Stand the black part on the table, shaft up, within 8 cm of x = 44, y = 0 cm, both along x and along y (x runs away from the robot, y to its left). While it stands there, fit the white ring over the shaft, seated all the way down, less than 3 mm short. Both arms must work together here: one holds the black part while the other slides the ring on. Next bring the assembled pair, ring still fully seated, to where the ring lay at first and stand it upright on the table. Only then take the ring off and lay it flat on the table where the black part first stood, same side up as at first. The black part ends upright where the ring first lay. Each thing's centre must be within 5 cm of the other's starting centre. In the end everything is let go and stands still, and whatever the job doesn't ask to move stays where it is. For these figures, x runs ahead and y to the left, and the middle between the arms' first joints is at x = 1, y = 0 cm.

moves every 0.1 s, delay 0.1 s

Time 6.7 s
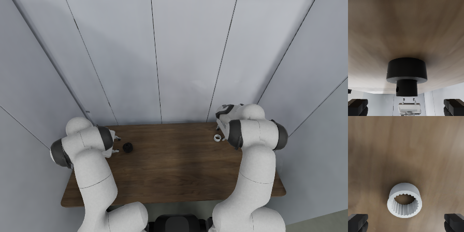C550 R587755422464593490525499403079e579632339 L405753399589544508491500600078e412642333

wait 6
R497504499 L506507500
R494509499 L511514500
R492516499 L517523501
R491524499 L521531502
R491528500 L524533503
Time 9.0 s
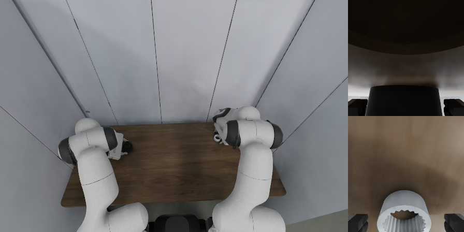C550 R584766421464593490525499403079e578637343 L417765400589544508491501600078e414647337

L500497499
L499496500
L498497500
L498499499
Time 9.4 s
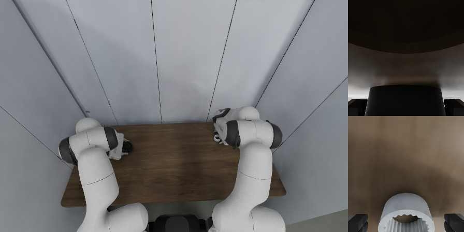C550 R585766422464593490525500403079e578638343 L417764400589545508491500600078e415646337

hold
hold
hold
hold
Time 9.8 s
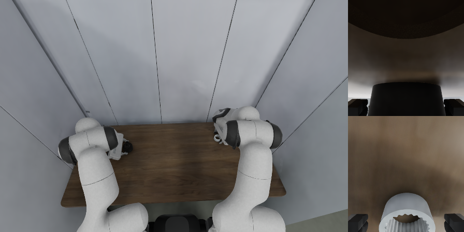C550 R585766422464593490525500403079e578638343 L417764400589545508491500600078e415646336

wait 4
R500499499500501500491 L500501501500500499491
R500499499500501500491 L500500501500500499491
R500499499500500500483 L500500501500500499483
R500499499500500500483 L500501501500500499483
R500499499500500500483 L500501501500500499491
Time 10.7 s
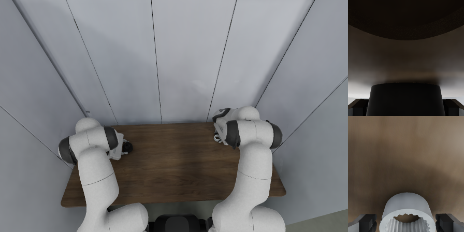C550 R584766422464593490525500403050e578638343 L417764400589545508491500600070e415646336

R500499499500500500483 L500500501500500499491
R500499499500500500491 L500500501500500499491
R500499499500500500491
R500494499500500500491 L502492500
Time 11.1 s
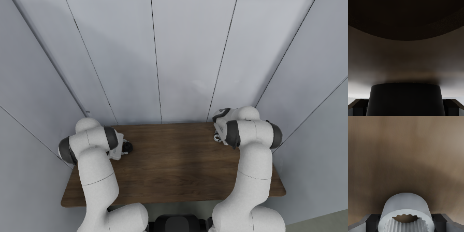C550 R584766422464593490525500403050e578638343 L417764400589545508490500600070e415646336

R499488498 L504484500
R498478498 L515474499
R497469497 L525464497
R492459493 L546464494
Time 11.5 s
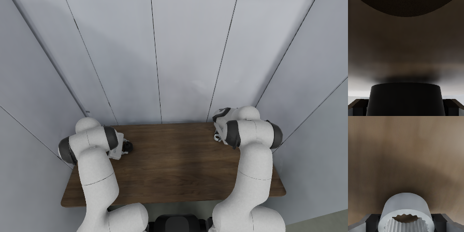C550 R584763423464593492525501403050e578636342 L419762401589544508491500600070e417644336

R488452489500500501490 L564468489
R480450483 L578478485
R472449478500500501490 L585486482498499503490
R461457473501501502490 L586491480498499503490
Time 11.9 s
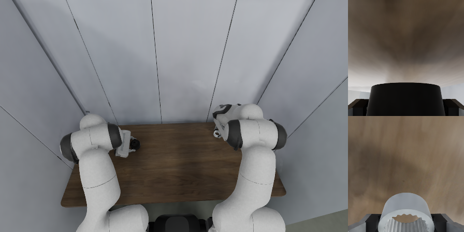C550 R580751423463593494526504403050e576629336 L439756400591542508492499600057e424637334

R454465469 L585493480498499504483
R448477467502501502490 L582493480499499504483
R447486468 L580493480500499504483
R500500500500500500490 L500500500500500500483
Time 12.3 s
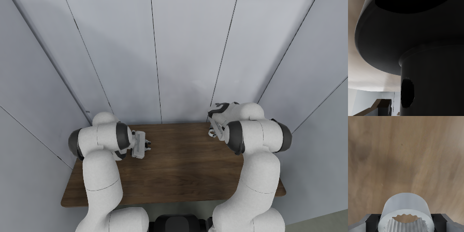C550 R566743416460591496526507404050e572621329 L466755398590542507491501600032e432632333

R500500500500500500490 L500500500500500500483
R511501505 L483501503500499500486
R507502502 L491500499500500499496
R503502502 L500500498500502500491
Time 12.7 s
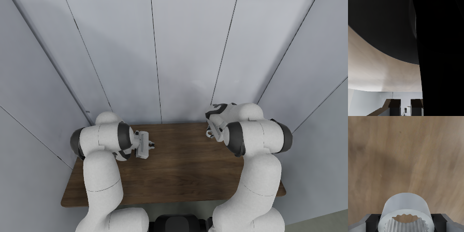C550 R565743416460592496526507404050e571620328 L465755398590542509489501599000e434631332

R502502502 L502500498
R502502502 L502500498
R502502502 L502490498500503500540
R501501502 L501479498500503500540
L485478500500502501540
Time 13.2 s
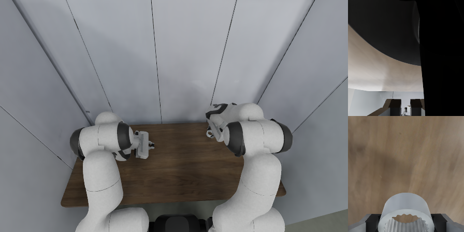C550 R566743416460592496526507404050e572620328 L466755398591542508491501600031e433631332

L469479501500501501540
L455486501499500501533
L446493501498499501518
L444499502
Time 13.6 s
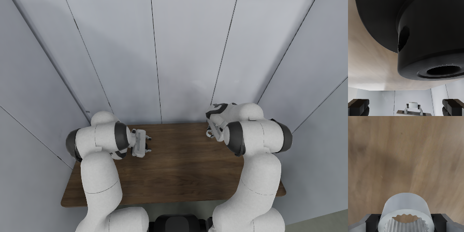C550 R565743417459591496526507404050e572620328 L456751398590543508492498600076e430630330

L446503503
L449506504497501501500
L450508505497501501500
L458508506497501501500
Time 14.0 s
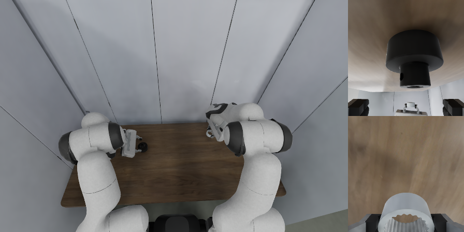C550 R566743417460591496527507404050e572620328 L440751398590544508491498600076e425631330

L465507506
L478505505
L489503504
L495501503
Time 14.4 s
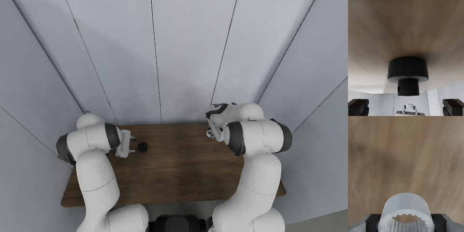C550 R566743417460591495527507404050e572620328 L432753399589544509491498600076e421634331

L498500502
L498499501
L498499500
hold
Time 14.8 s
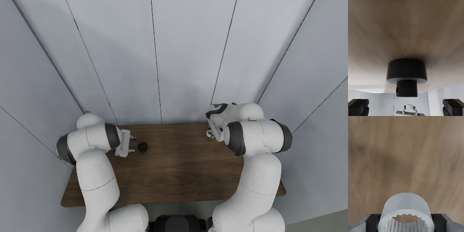C550 R566743417460591495527507404050e572620328 L432753400590544507492500600076e421635332

hold
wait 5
L506507500
L511514501
L518522502
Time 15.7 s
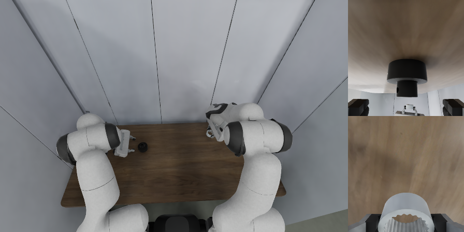C550 R566743417460591495526507404050e572620328 L432754399590544506492502600076e421636332

L523528503
L527529506
L529527509503499501500
L526521509504498501500
